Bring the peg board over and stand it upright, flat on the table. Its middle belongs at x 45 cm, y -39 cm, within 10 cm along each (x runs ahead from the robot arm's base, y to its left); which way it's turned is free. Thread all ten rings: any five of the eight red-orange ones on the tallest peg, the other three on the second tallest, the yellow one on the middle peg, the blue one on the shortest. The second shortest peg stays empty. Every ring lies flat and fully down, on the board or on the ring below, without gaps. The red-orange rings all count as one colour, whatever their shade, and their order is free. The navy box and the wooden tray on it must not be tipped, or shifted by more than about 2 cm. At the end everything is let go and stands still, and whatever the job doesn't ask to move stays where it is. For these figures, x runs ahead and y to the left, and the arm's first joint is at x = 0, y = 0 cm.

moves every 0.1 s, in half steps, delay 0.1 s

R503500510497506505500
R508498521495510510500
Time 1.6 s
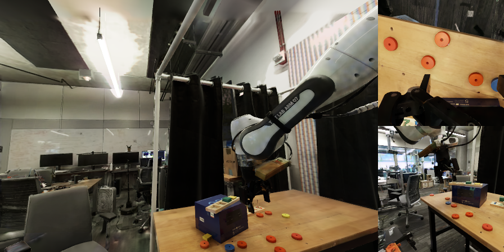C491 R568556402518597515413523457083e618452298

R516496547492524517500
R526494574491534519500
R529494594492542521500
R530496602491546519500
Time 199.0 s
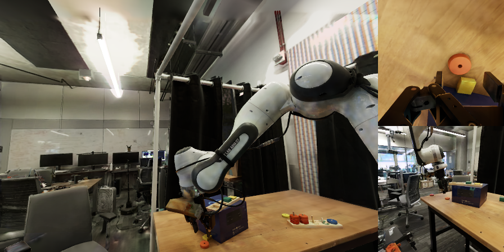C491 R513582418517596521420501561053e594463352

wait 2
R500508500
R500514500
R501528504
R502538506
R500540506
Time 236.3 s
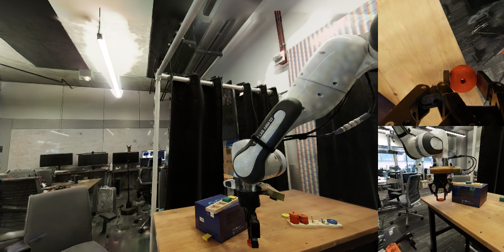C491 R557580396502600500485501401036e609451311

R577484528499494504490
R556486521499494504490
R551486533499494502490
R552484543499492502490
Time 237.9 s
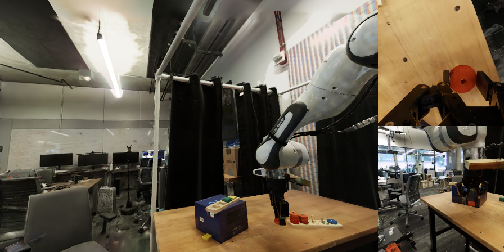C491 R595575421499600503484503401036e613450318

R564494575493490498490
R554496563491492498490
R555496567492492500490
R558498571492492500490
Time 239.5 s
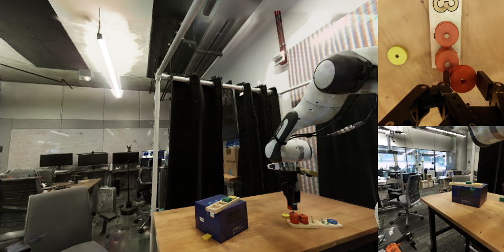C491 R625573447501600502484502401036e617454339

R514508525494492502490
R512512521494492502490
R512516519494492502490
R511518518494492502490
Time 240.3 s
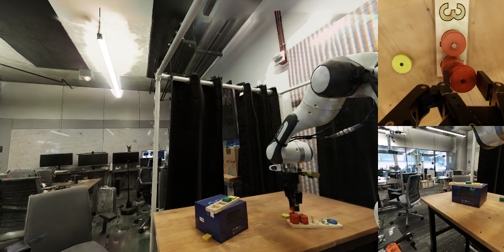C491 R628575449501600501484502401036e617455342

R502506514496492501490
R502506514496492501490
R501506512496494501490
R500504508497496503490
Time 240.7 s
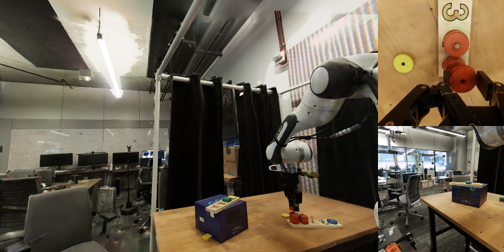C491 R628576450501600501486501401036e618456344

R497502505
R494500502
R492498500
R491498498
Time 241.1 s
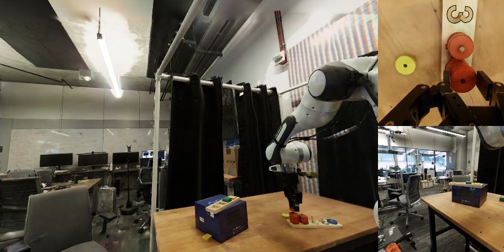C491 R629576451501600500488500401036e618457346

R495498497
R497498497
R499498496
R501498496
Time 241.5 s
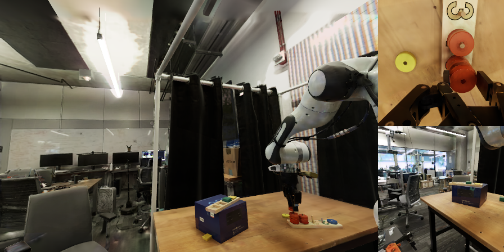C491 R628576451500600500488500401036e618457346

R501498496
R501498496
R499498496
R499498496
R499498496
R499498496
R499498496
R499498496
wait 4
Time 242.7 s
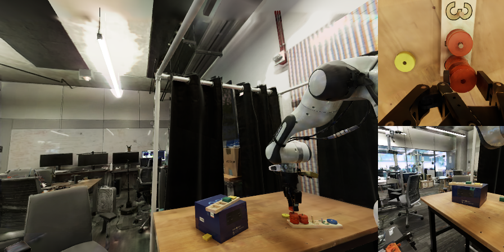C491 R628576451500600500487500401036e618456345

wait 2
R501504502
R499506502
R499508502
R499510504
R499510504
R500508506
R500506508
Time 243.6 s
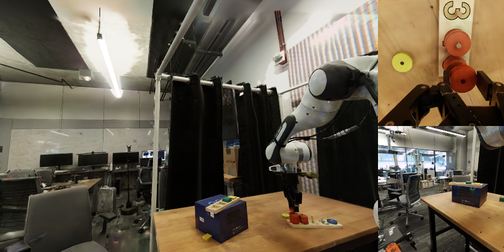C491 R628577450499600499488499401036e618456345

R500506508
R500506508
R500506508
R500506508
R500506508
R500506508
R500504506
R502502506
hold
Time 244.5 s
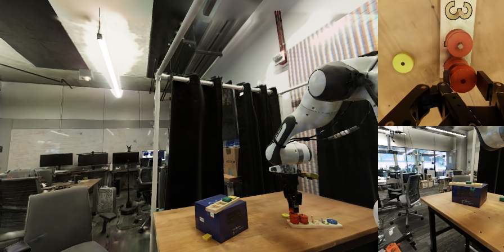C491 R628578451500600500488500401036e618457346

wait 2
R501504502
R501508502
R500508500
R500506500
hold
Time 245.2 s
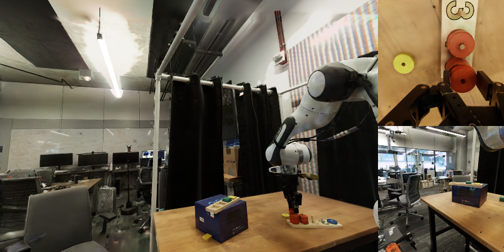C491 R628578451500600500488500401036e618457346

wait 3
R500500500
R500502500
R500504500
R500504500
R500504500500500500517
R500504500500500500517
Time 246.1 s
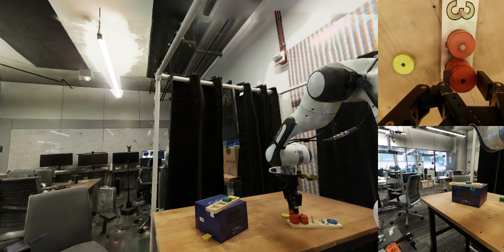C491 R628579451500600500487500401036e618457347

R500502500500500500517
R500502500500500500512
hold
hold
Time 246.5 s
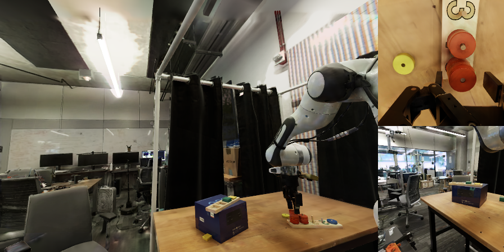C491 R628579451500600500487500401054e618457347

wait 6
R501492504
R501482510
R504466536
R507452560
R510462578
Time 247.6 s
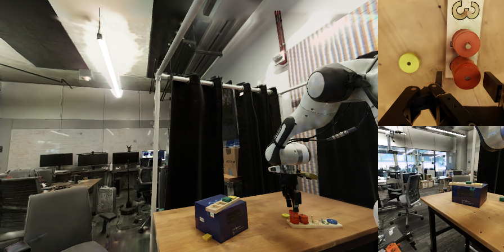C491 R628576455500600502487502401053e618458348

R513478588
R514496583494500500500
R514520569492500500500
R511532553492500500500
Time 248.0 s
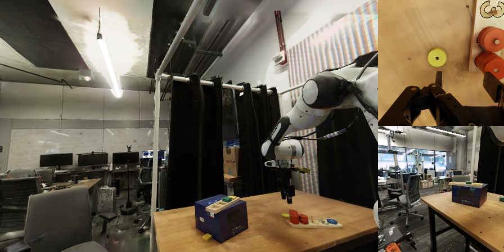C491 R629572466500600503487503401053e618461354

R511536538492500500500
R510530528492500500500
R511522522494500500500
R510512514
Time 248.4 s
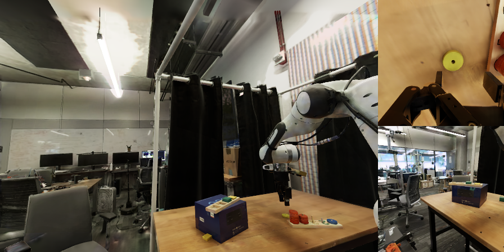C491 R630578473500600502488502401053e618466362

R508510506
R509510502
R508512500
R508516498
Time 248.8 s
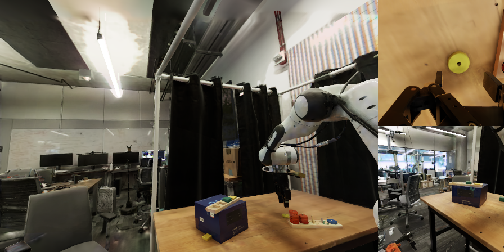C491 R630580474500600501488501401053e618467364

R508514500
R508508500
R509502502
R509500502
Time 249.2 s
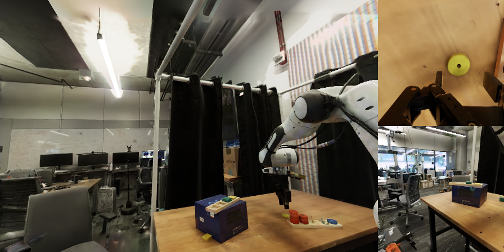C491 R630582474500600500488500401053e618468365

R508498500
R508498500
R506500498
R504500499
hold
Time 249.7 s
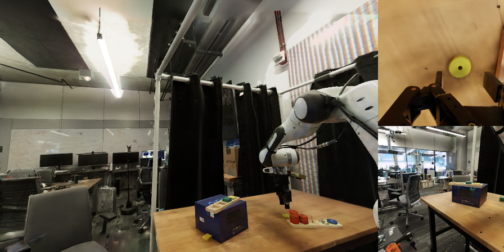C491 R631582475501600501487501401053e619468365

hold
R497498497
R497498497
R497498497
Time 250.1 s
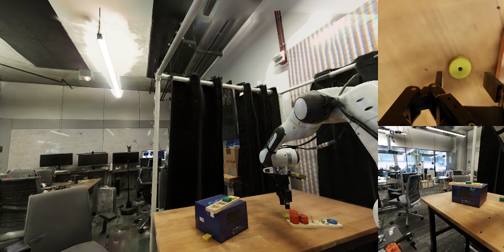C491 R631582475500600500487500401053e619468365

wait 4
R501506498
R501514498
R499530498
R499540498
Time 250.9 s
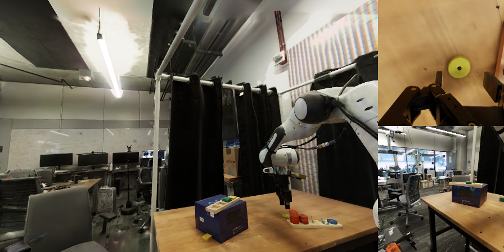C491 R631583474500600499487499401053e619469366

R500542500
R501540504
R502534506
R502528508
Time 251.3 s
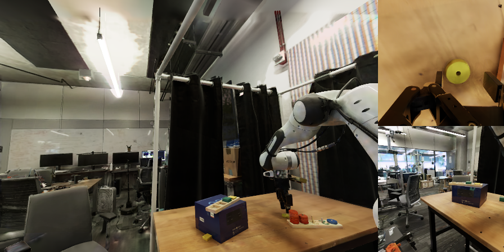C491 R631588473500600497487497401053e619470368

R500526506
R500520506
R500518506
R500520506
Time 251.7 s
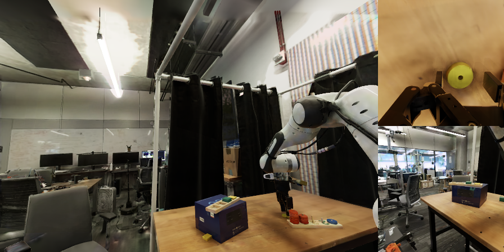C491 R631591473500600497487497401053e619472369

R499518504
R501516504
R501512504
R501510504
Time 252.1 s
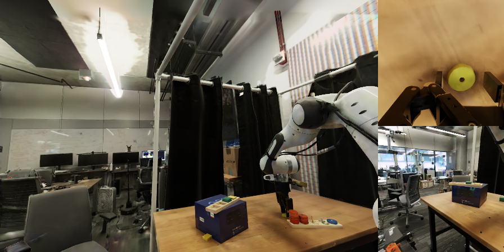C491 R631592474500600497487497401053e619472370

R499508504
R499506504
R499506502
hold
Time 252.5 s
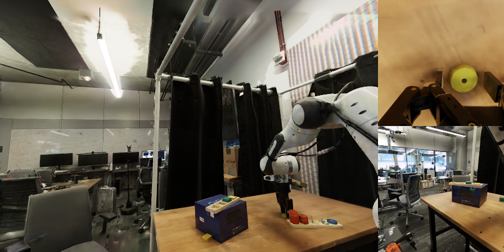C491 R631593474500600499487499401053e619472370

hold
hold
hold
R499496498
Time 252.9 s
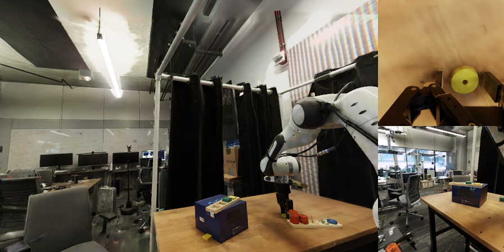C491 R631593474500600500487500401053e619472370

R499496498
R499496498
R499496498
R499496498
R499496498
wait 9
R500500500500500500460
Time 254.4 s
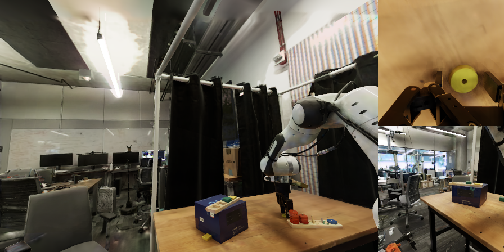C491 R631593474500600500487500401053e619472369

R500500500500500500460
R500500500500500500460
R500500500500500500460
R500500500500500500464
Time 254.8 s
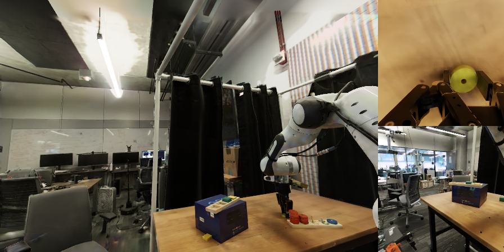C491 R631593474500600500487500401036e619472369

R500500500500500500464
R500500500500500500464
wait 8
R500488500
R500474500
R516446489
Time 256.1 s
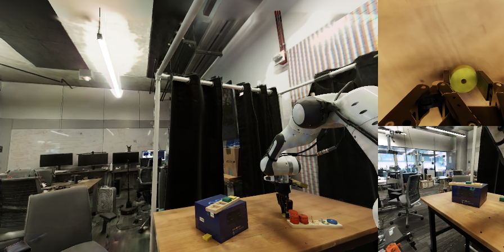C491 R631592474500600500487500401036e619471368

R529422479
R549420461
R565428446
R570442438
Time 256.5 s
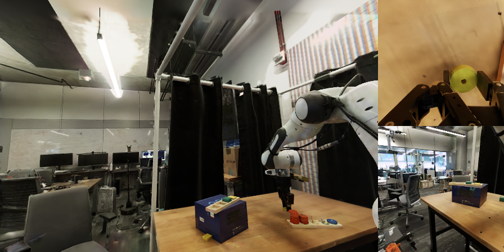C491 R635582472500600501488501401036e620467363

R561464422
R548480415
R536492415
R524496433
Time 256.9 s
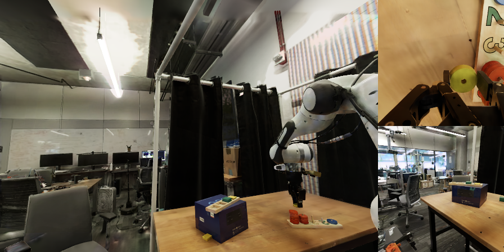C491 R644577461500600500487500401036e622462356

R518502447
R515506458
R515510466
R517510472
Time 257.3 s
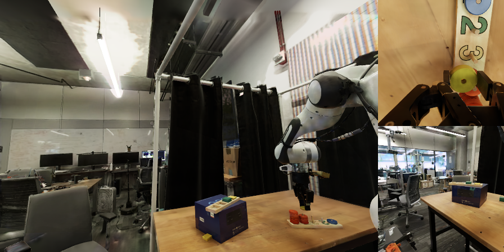C491 R645578454499600498487498401036e622459351

R517508478
R518506482
R516502489
R517504493
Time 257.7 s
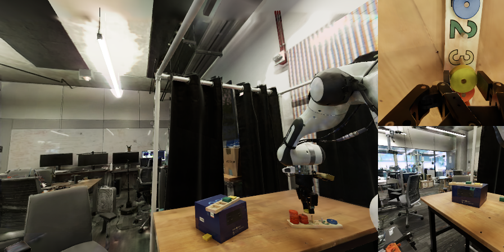C491 R646580450499600498487498401036e622458349

R517506495
R518508497
R517506501
R514502504
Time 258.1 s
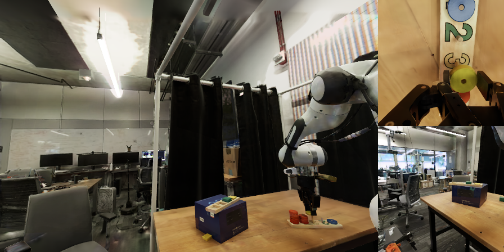C491 R646581448499600498487498401036e622458348

R512498507
R512498507
R513496509
R512496507
R510498505
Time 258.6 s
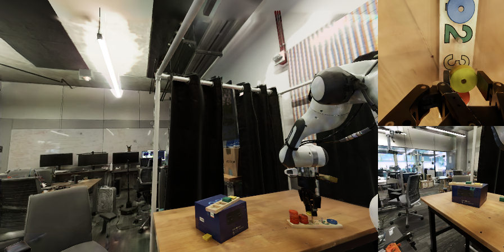C491 R647581448499600499487499401036e622458348

R507498504
R505500503
hold
hold
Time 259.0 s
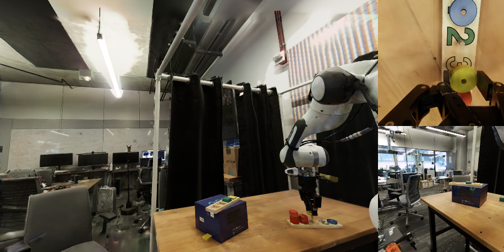C491 R648581449500600500487500401036e622458348

hold
R502504499
R502506501
R502508501
R502510501
R502510499
R502508501
R502508501
R502506501
R502506501
R502506501
R501506502
R501506504
R501504504
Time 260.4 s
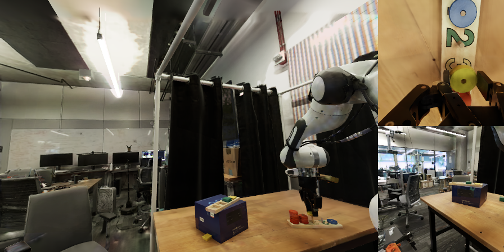C491 R648582449500600500488500401036e622458348

hold
hold
hold
hold
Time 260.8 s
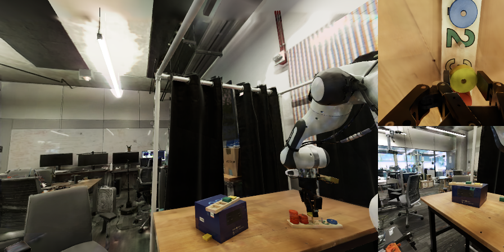C491 R648582449500600500488500401036e622458348

hold
hold
hold
hold
hold
hold
hold
hold
hold
hold
R499500496
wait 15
R498502499
R498508499
R498506499
R498506501
R499504502
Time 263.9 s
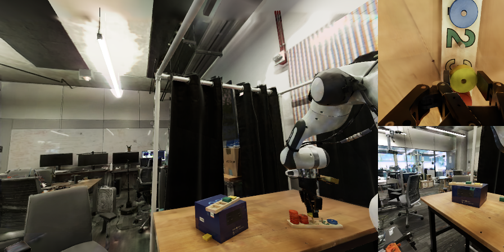C491 R648583448500600499488499401036e623458349

R499502504
R499502504
R499502504
R499502504
R499502504
R499502504
R499502504
R499502504
R499502504
R499502502
hold
R499512502
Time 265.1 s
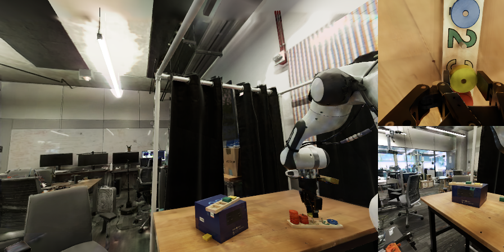C491 R648583449500600500488500401036e623459349

R501522502
R501528502
R501530502
R501524502
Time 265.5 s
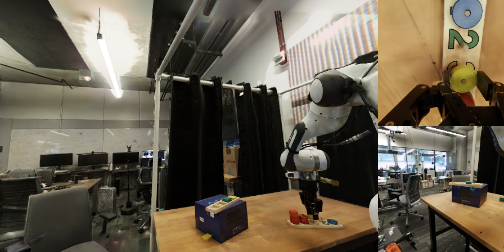C491 R648586449501600500488500401036e623459350

R501518502
R499510502
R499506502
R498504501
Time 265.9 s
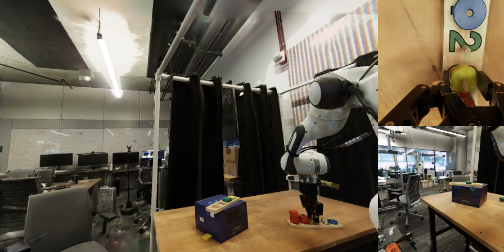C491 R648589449501600500488500401036e623460352

hold
R500502500501502502517
R500500500501502502517
R500500500501502502517
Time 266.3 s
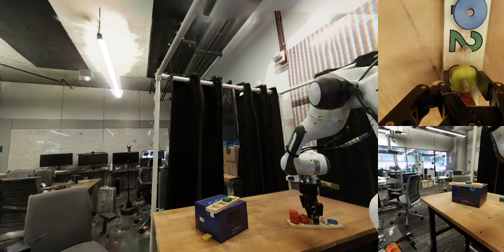C491 R648590449501600500488500401039e623460352

R500500500501502502512
hold
hold
hold
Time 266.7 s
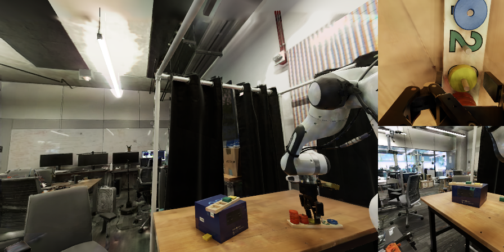C491 R648590449501600500487500401053e623460352

hold
hold
hold
hold
